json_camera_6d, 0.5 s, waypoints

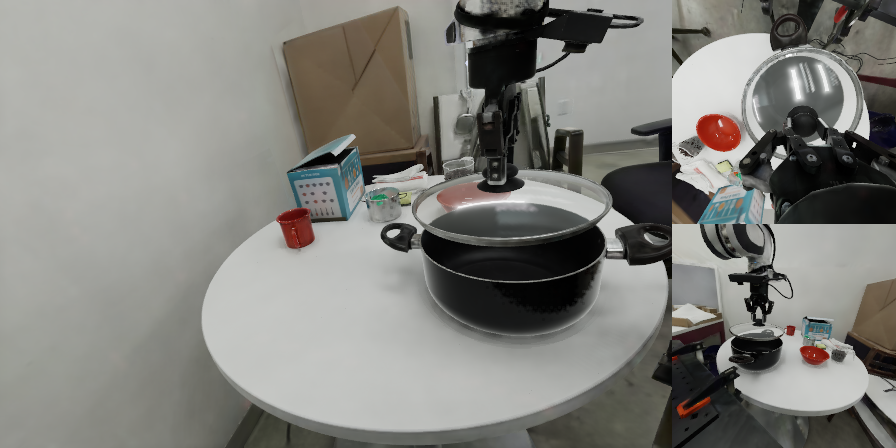R 228 -73 449, 21 89 40, -58 45 -68, 46. Camera 367, -21 -89 -40
{"arm": {"position": [0.228, -0.073, 0.449], "rotation": [0.785, 0.087, -0.613, -0.581, 0.446, -0.681], "gripper": 0.046}}

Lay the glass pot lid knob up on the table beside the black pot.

{"arm": {"position": [0.393, -0.144, 0.514], "rotation": [0.792, 0.085, -0.605, -0.573, 0.446, -0.688], "gripper": 0.006}}
